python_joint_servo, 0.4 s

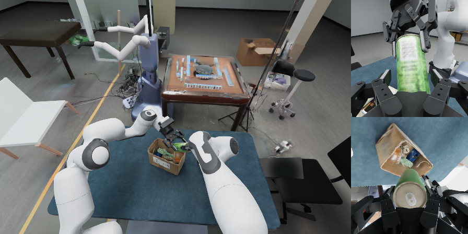R joints -1 -24 8 -149 62 141 78, 479 -121 322, 41 55 -73, -42 82 39, 53. L joints 25 49 -50 -87 -33 89 73, 510 -85 288, -65 -71 -25, -74 68 -1, 72. Camera -46 -66 1125, 69 2 -73, 6 -100 3
right.servo_j([-0.026, -0.422, 0.145, -2.608, 1.078, 2.466, 1.354])
right.gripper.move(0.053)
left.servo_j([0.430, 0.861, -0.868, -1.511, -0.575, 1.559, 1.279])
left.gripper.move(0.072)

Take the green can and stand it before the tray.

right.servo_j([-0.026, -0.421, 0.146, -2.602, 1.080, 2.468, 1.355])
right.gripper.move(0.014)
left.servo_j([0.424, 0.866, -0.863, -1.498, -0.563, 1.548, 1.274])
left.gripper.move(0.081)
